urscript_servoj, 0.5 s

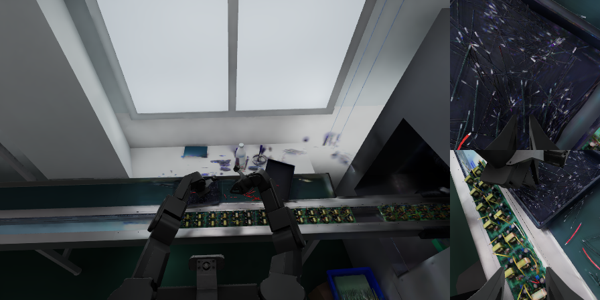R joints -50 18 27 -57 -75 36 86, 558 -104 152, 4 73 -69, 77 -46 -44, 35. L joints 62 1 -35 25 24 -42 -74, 611 64 31, 6 -10 -99, -84 -54 0, 10. Camera -109 -54 1141, 70 -1 -72, -3 -100 -2
servoj([-0.8797, 0.3084, 0.4640, -0.9965, -1.3025, 0.6236, 1.5030]) # right
rq_move(167) # right
servoj([1.0800, 0.0122, -0.6098, 0.4322, 0.4137, -0.7401, -1.2837]) # left
rq_move(229) # left

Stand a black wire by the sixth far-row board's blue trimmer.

rq_move(168) # right
servoj([1.0756, 0.0092, -0.6110, 0.4209, 0.4131, -0.7426, -1.2810]) # left
rq_move(226) # left
